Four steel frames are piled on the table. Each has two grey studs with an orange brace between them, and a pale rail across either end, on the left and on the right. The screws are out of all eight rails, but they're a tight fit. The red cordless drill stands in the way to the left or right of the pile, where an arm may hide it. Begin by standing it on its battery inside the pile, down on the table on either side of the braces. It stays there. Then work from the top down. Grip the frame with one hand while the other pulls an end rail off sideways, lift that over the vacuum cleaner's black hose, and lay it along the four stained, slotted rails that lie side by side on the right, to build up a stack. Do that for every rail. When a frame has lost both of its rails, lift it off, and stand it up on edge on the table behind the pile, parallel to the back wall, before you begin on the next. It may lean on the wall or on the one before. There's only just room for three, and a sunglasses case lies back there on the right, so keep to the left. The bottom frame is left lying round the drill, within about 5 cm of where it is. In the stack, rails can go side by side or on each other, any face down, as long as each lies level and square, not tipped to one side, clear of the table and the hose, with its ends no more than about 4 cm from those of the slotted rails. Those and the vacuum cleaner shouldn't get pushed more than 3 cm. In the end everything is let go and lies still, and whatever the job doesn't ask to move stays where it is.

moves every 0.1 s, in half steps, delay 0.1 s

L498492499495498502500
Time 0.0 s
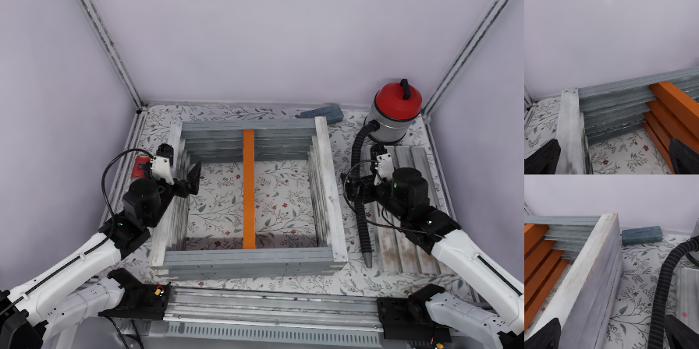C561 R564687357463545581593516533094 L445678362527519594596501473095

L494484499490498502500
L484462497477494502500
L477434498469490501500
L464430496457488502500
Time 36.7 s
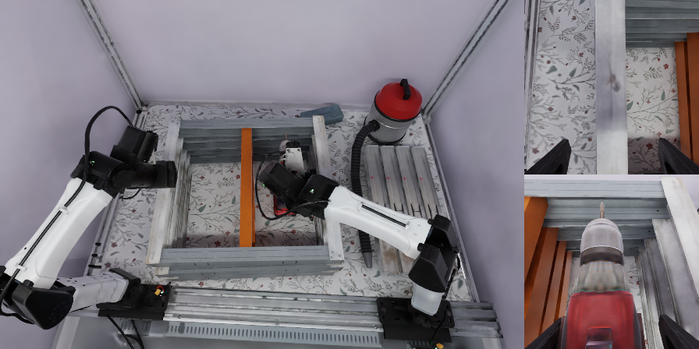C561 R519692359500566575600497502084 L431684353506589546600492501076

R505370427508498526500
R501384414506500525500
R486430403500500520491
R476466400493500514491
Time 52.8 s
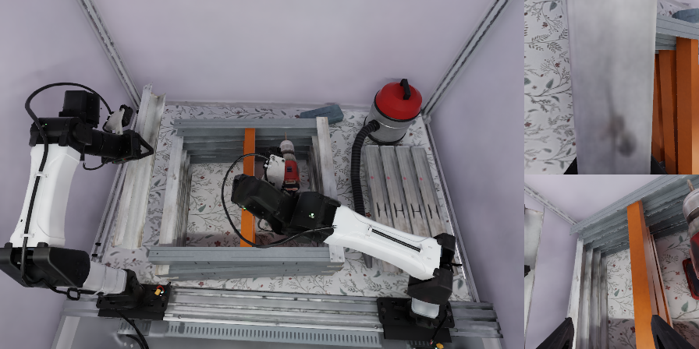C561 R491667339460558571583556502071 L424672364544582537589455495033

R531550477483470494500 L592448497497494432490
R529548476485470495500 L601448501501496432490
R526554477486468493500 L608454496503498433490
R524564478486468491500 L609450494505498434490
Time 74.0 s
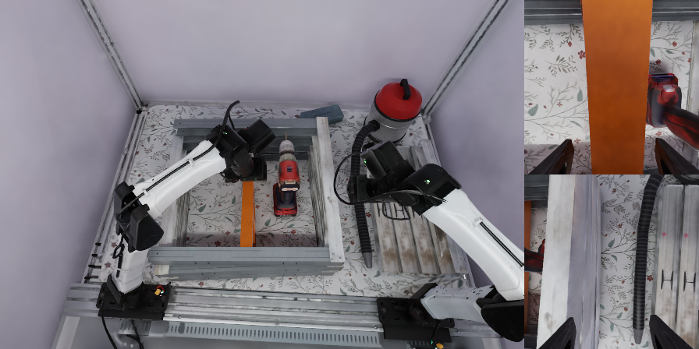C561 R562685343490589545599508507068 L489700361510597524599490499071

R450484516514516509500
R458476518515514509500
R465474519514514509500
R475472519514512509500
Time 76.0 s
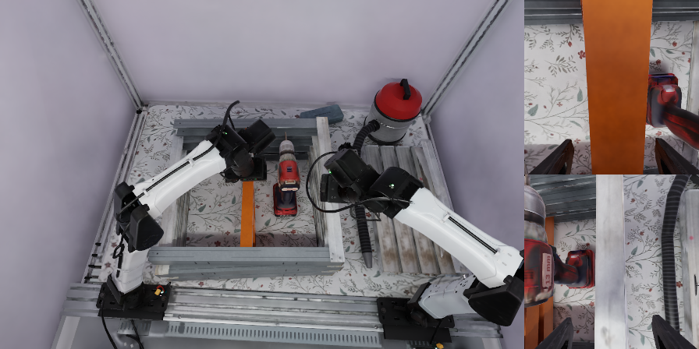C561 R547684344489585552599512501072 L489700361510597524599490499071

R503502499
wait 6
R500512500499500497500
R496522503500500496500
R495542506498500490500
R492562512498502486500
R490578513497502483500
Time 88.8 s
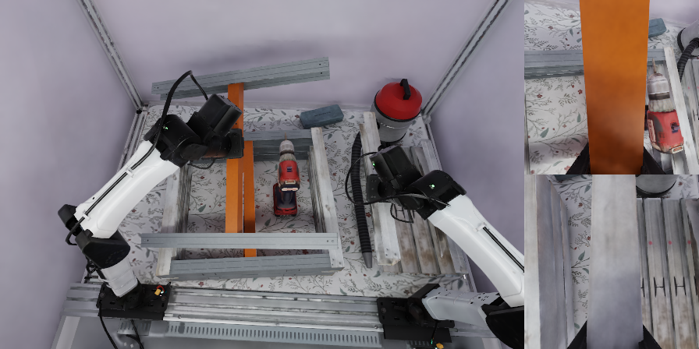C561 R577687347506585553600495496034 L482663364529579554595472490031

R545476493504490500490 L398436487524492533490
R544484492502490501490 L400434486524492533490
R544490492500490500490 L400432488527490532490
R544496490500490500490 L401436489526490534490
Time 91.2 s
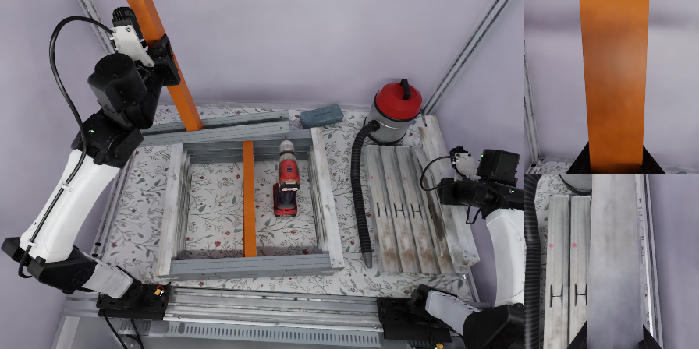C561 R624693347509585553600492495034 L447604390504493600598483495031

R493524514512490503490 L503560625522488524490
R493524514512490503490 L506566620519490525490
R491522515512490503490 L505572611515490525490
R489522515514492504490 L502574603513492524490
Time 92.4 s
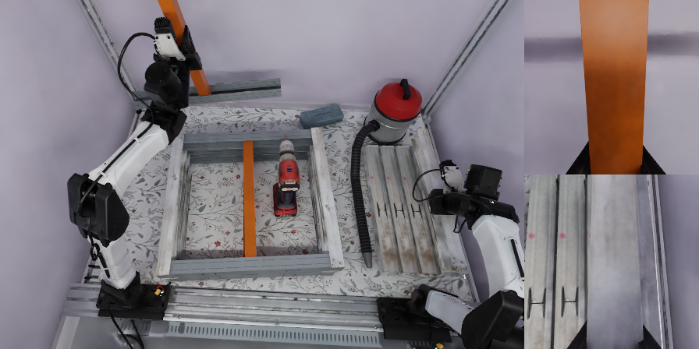C561 R625709347509584553600492496034 L448626426500469595600492497031

R487530514512492503490 L491618571496490522490
R486530516510492502490 L489616566497492521490
R488530516509492504490 L489620557496492518490
R488530516509492504490 L487624551494492517490
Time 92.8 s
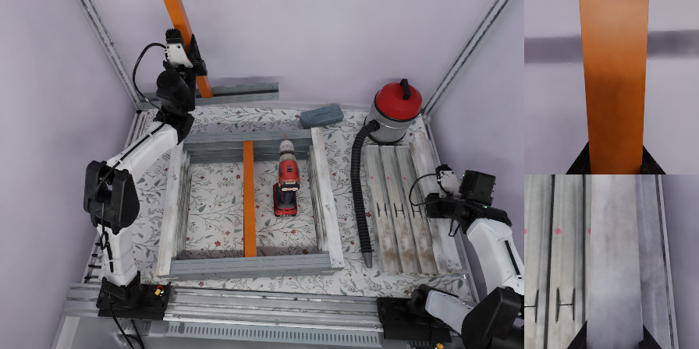C561 R625714347509584553600492496034 L449638434500467595600494498031

R488532516509492504490 L485626546495490515490
R487522514509492504490 L486600535493490514490
R487516514509492504490 L484594530493492514490
R486512516510492502490 L482586525493492514490
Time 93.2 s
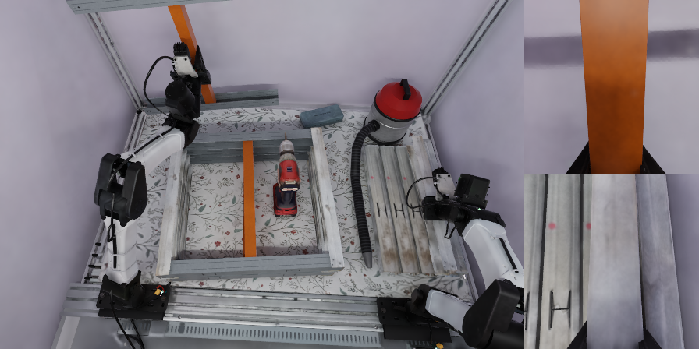C561 R625719347509584553600492496034 L449650439500468595600495498031

R487512514509492504490 L481580522494492513490
R486516511507492503490 L480584524494490513490
R484514510506492505490 L482586525490490513490
R484510510506492505490 L482586525489490515490
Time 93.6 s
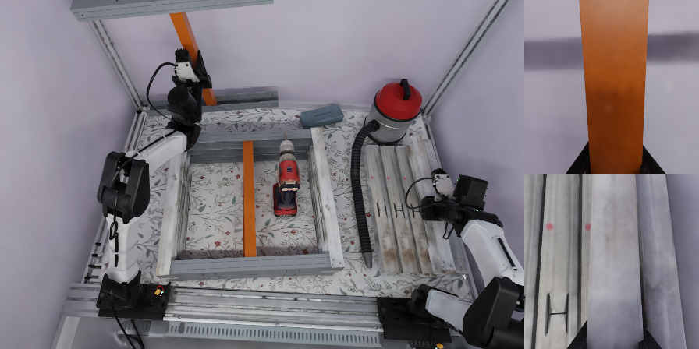C561 R626721348510583554600491496034 L449654440500465594600494498031

R485508508506492505490 L481578522487490514490
R485508508506492505490 L482572520489490515490
R485512508506492505490 L480572519490490513490
R483516508506492505490 L479574521490490513490
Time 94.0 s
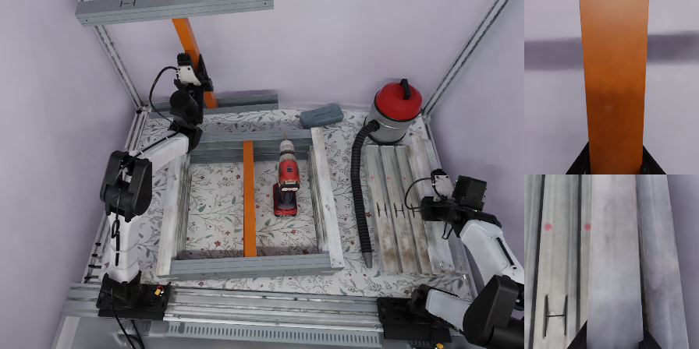C561 R626721348510583555600491496034 L449658440500466594600494498031

R483518508506492505490 L479578521487490514490
R483516508506492505490 L480578524485490513490
R485508508506492505490 L481574522485490513490
R484504510506492505490 L479568521487490514490
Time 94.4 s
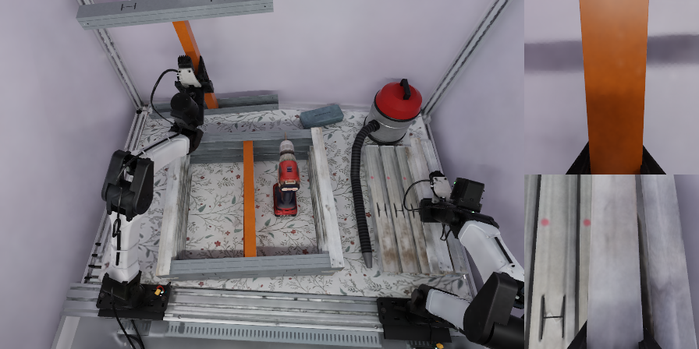C561 R626724348510583554600491496034 L449660440500465594600494498031

R485502508506492505490 L480564519487490514490
R485502508506492505490 L478562518487490514490
R485502508506492505490 L480562519487490514490
R486502507505492504490 L481560517487492514490
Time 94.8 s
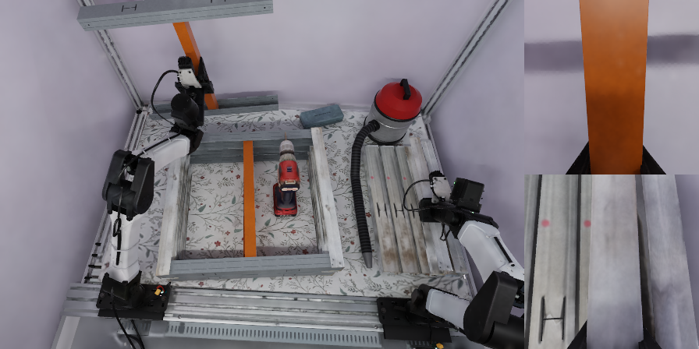C561 R625724348509583555600492496034 L449661441500465594600494498031

R489502506504494502490 L486548516488492512490
R492500503 L494526508492496507490
R495500502
L504486495
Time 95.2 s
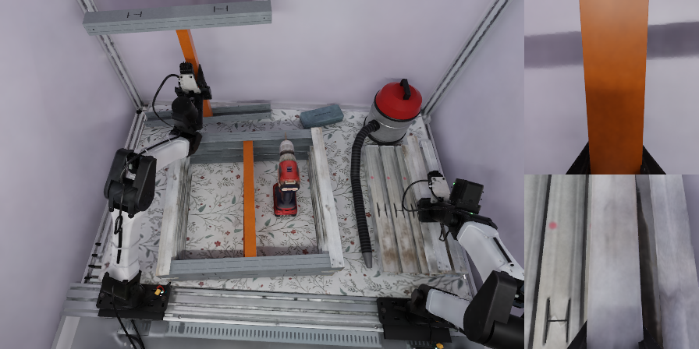C561 R624724349506582557600493498034 L446670443498471596600499502031

L504484495
L504484495
R498510499 L504488506501502498490
R496520498 L503494517500504500490
R496528500498500499490 L503504526498506499490
R494532499 L505510531498508499490
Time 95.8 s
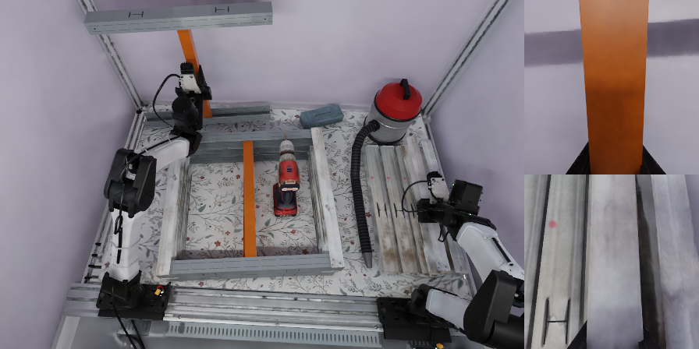C561 R624726348506582557600493499034 L446671444498473596600500502031

R496520503 L504522533496510498490
R499512502 L504536533494510499490
R501508498496502498514 L502544528492508498490
R502506496496502500511 L504542524494506499490
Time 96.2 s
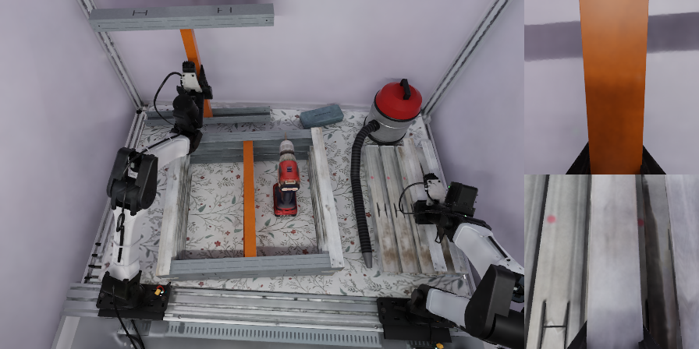C561 R623728349506581558600493500034 L447674447501475597600502500031

R501506498496502500510 L503530517496506498490
R501508494494504499500 L502516514499506497490
R502494492493504501500 L504512511499506497537
R502474492494504499500 L504512511501504498537
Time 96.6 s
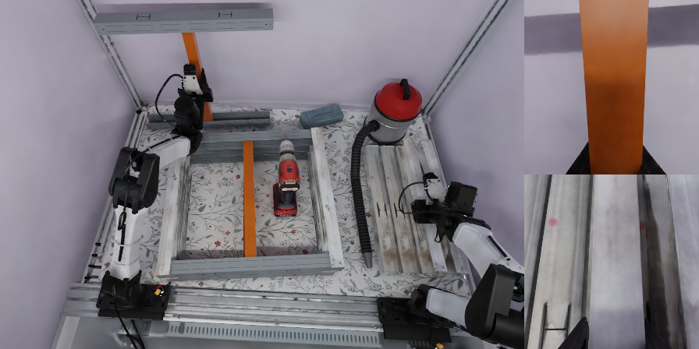C561 R623728350506581558600493500044 L447678448501477597600501499033

R502444490496504500512 L504514511498504499531
R503414493497504501512 L504544515488504503500
R503404493498504499508 L504566520480504506500
R495404487496504500508 L505570509477502507500
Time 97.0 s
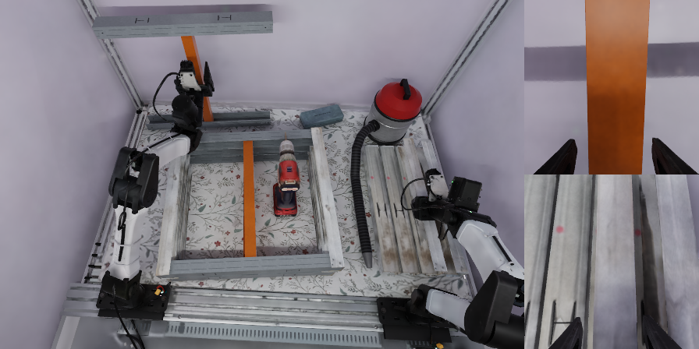C561 R623721350506581558600493500056 L447670447501468595600498498065

R484416477490504502508 L502566496475502506500
R478424472489504504505 L500566487475500506500
R463428471489504504500 L499558469475500506506
R449432467492506503500 L499526451479500501506
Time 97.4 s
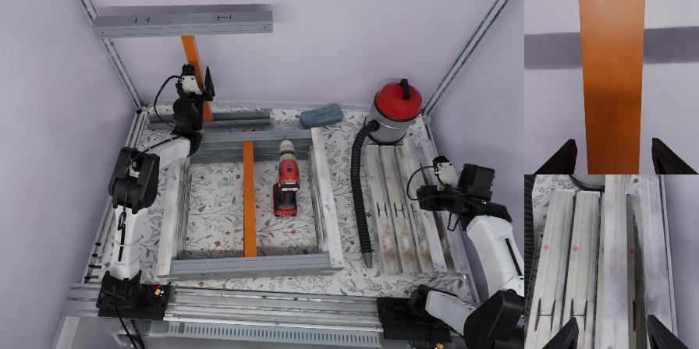C561 R621706352505580560600492501063 L447677446503473596600500497066

R440440467492506503500 L499498440485500499500
R437446464492510503500 L503482433487500499500
R438450462494512504500 L502488430484500497500
R442454464495514502500 L505506434481500498500
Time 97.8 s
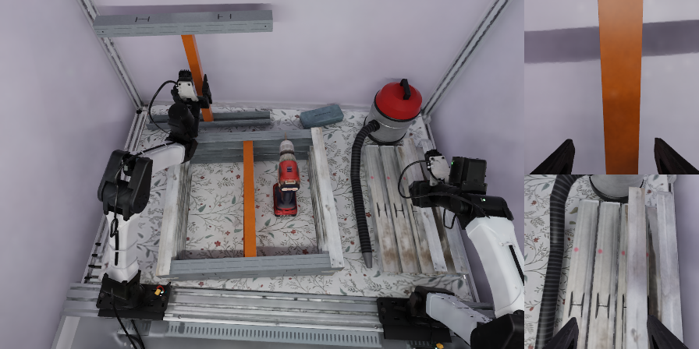C561 R610697350503581559600493505063 L445675438503478597600501497069

R439458460496514503500 L501522432470500497500
R439460460496516503500 L498534433463498498500
R443464462498516504500 L494544433456498499500
R443468462499518502500 L494546433453498500500
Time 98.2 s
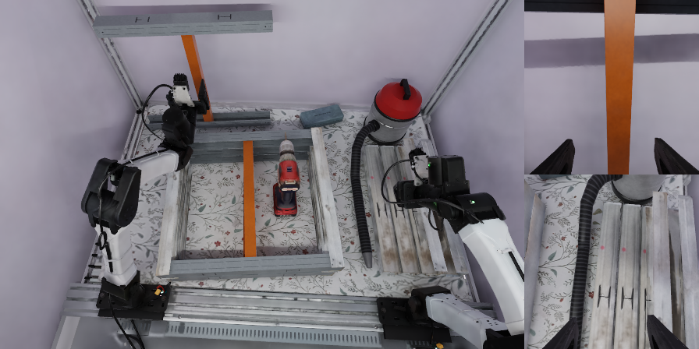C561 R596692347500581558600495507063 L444671428504482598600499496069

R445472461501518503500 L493556435451498501500
R447472462501518503500 L492566437448498502500
R446474464501518503500 L492576437445498503500
R446474468502520501500 L491582434444498502500
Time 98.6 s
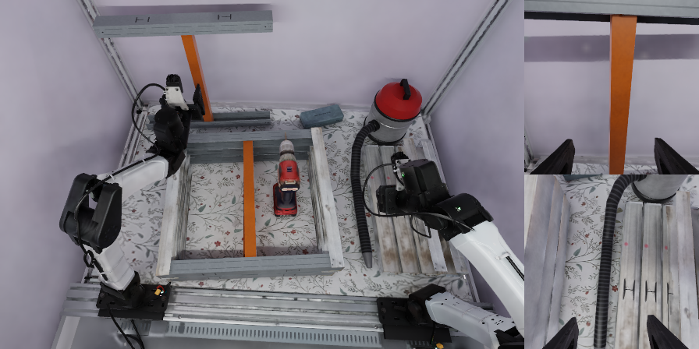C561 R582689342497581559600498508063 L443668419504494600600497496069

R447478471502518501500 L492586432444498502500
R449482472503520499500 L489588429443498504500
R451480473503520499500 L488588426443496504500
R450478474504520500500 L487590425445496505500
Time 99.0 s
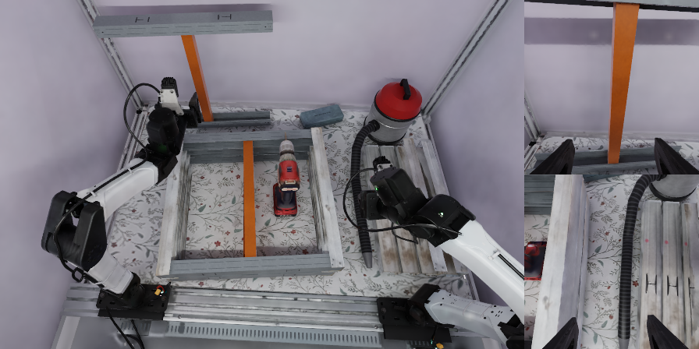C561 R569686337495581559600500508063 L442668411505509599600494495069

R449476476504518500500 L486592423445496505500
R452476475505518498500 L485596420442496506500
R453476478505518498500 L484596422444496507500
R451476477507518499500 L486596418444498507500
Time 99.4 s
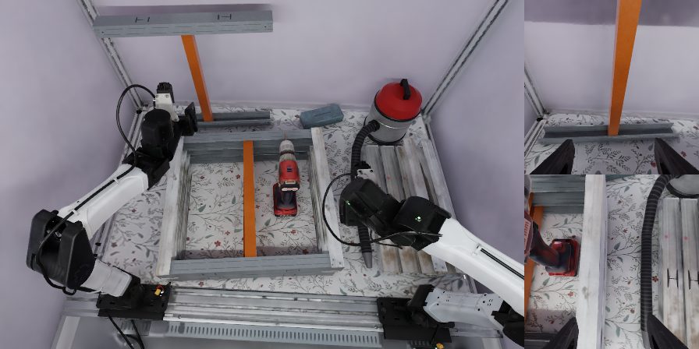C561 R555684333493580559600503508063 L440670402506523597600492496069

R450476479507518499500 L485594415444498507500
R454476481508516497500 L485592415444498507500
R450476483508516497500 L485590414445500505500
R450478483508514497500 L486588412445500505500
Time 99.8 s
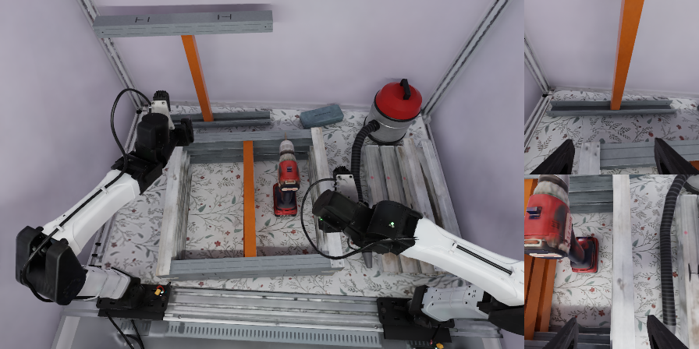C561 R541682328491579560600505507063 L438674393506539592600491498069

R451478486508514497500 L487582414447500504500
R450482490508512497500 L487578410447500504500
R448484498511512496500 L486576407447500504500
R449488500511512496500 L486570407449500505500
